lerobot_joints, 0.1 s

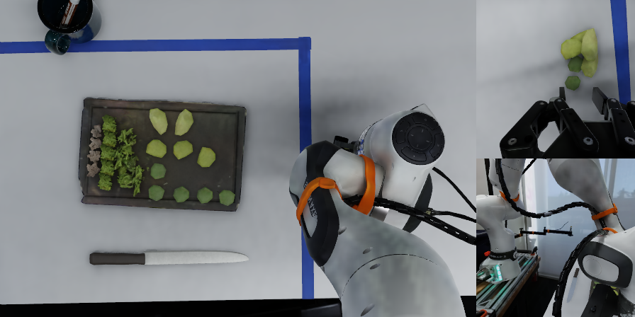R joints -25 32 -4 -123 2 157 -7, 490 -276 68, 0 -1 -100, 40 92 -1, 46. Camera 450 -32 1117, 7 -1 -100, -15 -99 0
{"j1.pos": -25.4, "j2.pos": 32.2, "j3.pos": -3.7, "j4.pos": -123.5, "j5.pos": 2.2, "j6.pos": 157.1, "j7.pos": -7.3, "grip.pos": 51}

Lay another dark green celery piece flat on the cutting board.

{"j1.pos": -25.6, "j2.pos": 34.3, "j3.pos": -3.6, "j4.pos": -120.9, "j5.pos": 3.1, "j6.pos": 155.9, "j7.pos": -7.7, "grip.pos": 51}
